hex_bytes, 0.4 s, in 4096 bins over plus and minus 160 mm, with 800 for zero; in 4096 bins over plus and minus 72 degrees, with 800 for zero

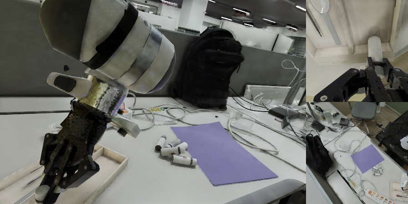R -134 291 237, -30 86 -42, 82 0 -58, 22. Camera 366, 6 36 93, 98 -18 0

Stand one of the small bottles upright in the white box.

8007F97FB800800800F45
